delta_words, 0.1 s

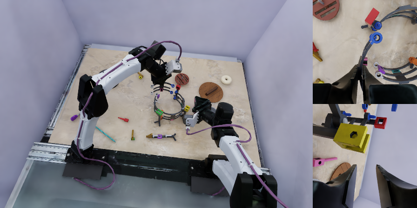R 216 719 402, -57 37 73, -15 -92 35, 33. L 51 707 508, 60 80 8, 9 4 -100, 8. Camera 864, 2 88 47, 100 -2 0

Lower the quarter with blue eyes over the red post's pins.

R left 6 up 3 away 1 tipaway 1 ccw 2 open 1 L right 11 down 13 near 1 tipnear 1 cw 1 tipright 1 close 8
